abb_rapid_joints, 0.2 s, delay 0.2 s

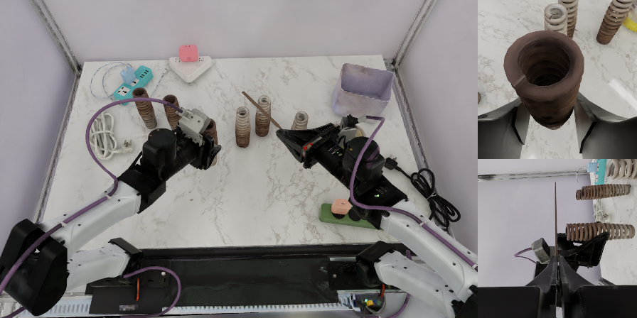R joints 32 50 32 13 -6 90, 257 -77 281, 78 62 -8, -6 -4 -100, 3. L joints -31 63 31 15 5 2, 301 104 170, 76 -57 -29, -60 -80 1, 47. Camera -184 15 936, 49 1 -87, 2 -100 -1
T_ROB_R: MoveAbsJ [31.6,50.0,32.0,12.9,-5.5,89.9], vmax, fine, tool0;
T_ROB_R: g_MoveTo 2.7;
T_ROB_L: MoveAbsJ [-31.1,63.1,31.3,14.9,5.3,1.6], vmax, fine, tool0;
T_ROB_L: g_MoveTo 47.3;

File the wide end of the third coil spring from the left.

T_ROB_R: MoveAbsJ [43.6,56.6,33.4,21.6,-5.0,89.9], vmax, fine, tool0;
T_ROB_R: g_MoveTo 0.0;
T_ROB_L: MoveAbsJ [-31.3,61.1,30.6,17.7,7.4,2.3], vmax, fine, tool0;
T_ROB_L: g_MoveTo 2.9;
